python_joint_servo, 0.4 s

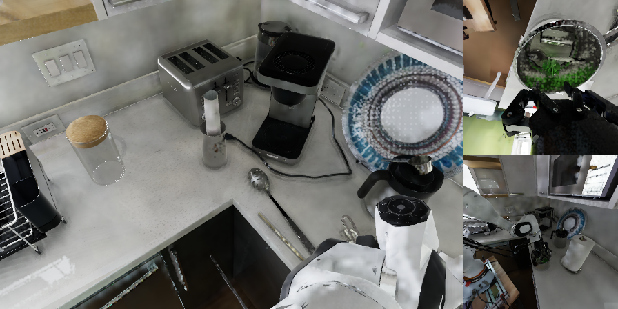R joints -21 -7 -15 -138 -38 141 85, 394 -364 108, -2 -45 -89, 100 -5 0, 65. Camera 92 -54 802, 62 23 -75, 35 -94 0
arm.servo_j([-0.373, -0.118, -0.263, -2.408, -0.670, 2.462, 1.475])
arm.gripper.move(0.065)

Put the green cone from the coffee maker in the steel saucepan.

arm.servo_j([-0.342, -0.329, -0.227, -2.321, -0.542, 2.172, 1.309])
